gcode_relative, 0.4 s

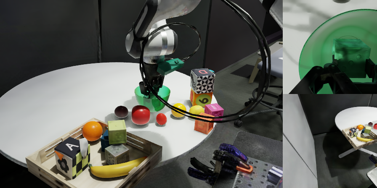R 570 -390 48, 1 -1 -100, 20 98 0, 48. Camera 102 525 570, 44 -78 -44, -87 -49 0

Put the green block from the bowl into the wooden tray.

G91 G1 X0.0 Y0.0 Z0.0 A0.1 B0.1 C0.0 S8.2
